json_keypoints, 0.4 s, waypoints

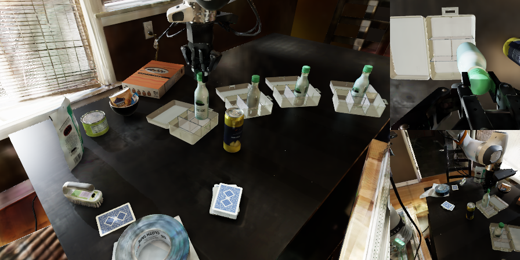R 608 -74 222, 2 -1 -100, -100 5 -2, 28. Camera 195 495 546, 49 -63 -60, -80 -60 -3
{"arm": {"points": [605.6, -73.1, 342.1, 631.7, -75.5, 222.6, 584.0, -72.9, 221.7]}}

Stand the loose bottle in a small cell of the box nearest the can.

{"arm": {"points": [616.3, -75.7, 338.6, 626.2, -76.4, 218.6, 605.9, -75.7, 218.7]}}
